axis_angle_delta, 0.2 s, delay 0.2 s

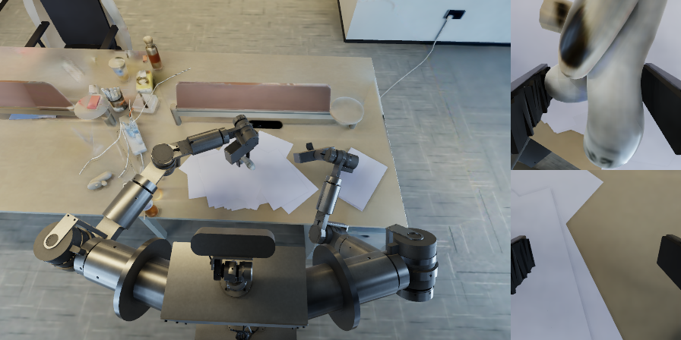R 610 -257 143, 53 19 -83, 28 -96 -4, 80. L 554 41 155, 0 0 -100, 72 -69 0, 54. Camera -166 -46 1362, 49 2 -87, 4 -100 0

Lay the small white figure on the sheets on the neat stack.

right position: -8.0 21.0 4.0; rotation: 0.04 -0.23 0.97 26.7; gripper: 8.1
left position: 0.0 0.0 0.0; gripper: 1.3
